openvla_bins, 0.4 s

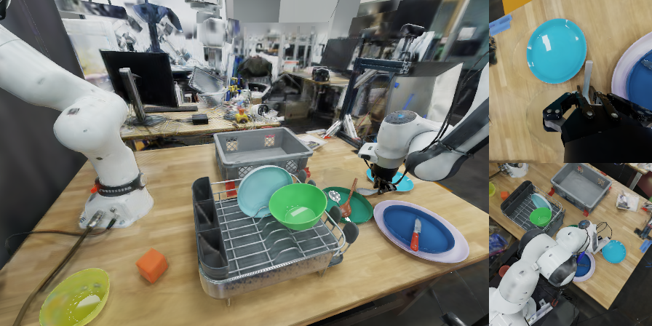R 537 104 784, 29 68 68, 3 70 -72, 27. Camera 528, 2 -84 -54

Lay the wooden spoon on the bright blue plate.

117 100 105 134 160 158 80
